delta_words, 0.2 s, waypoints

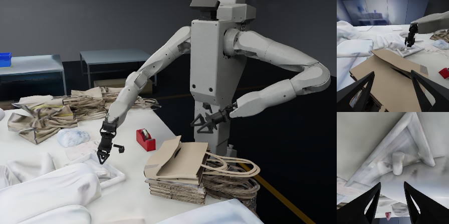R -360 855 1581, -24 97 -1, 0 -1 -100, 54. L 140 645 1533, -91 32 -28, -29 1 96, 85. Base. Head 0 52. Camera 960, 0 34 94, 100 0 0

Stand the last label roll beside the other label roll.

R right 7 down 14 near 19 ccw 1 close 1 L tipaway 0 open 1 B500500502
